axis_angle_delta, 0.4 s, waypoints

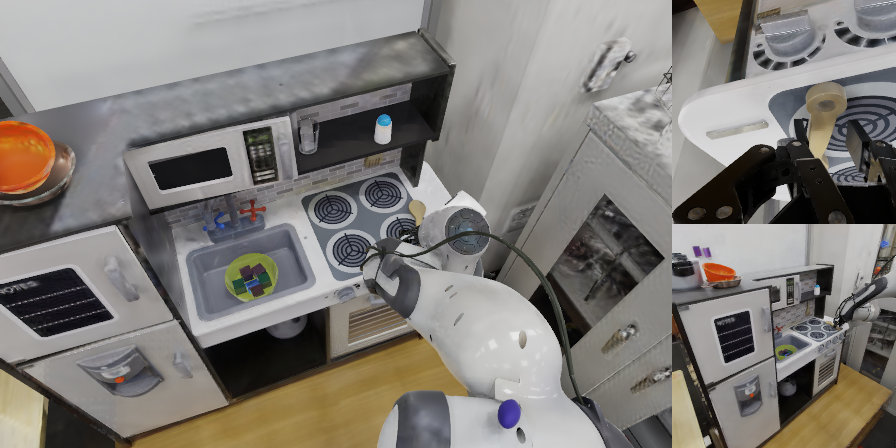R 717 -412 25, 54 -20 -82, 35 94 0, 34. Camera 224 -4 867, 57 -23 -79, -38 -92 -1

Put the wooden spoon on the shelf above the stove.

position: 0.7 -0.3 -0.7; rotation: -0.77 0.10 -0.63 0.2; gripper: 3.4
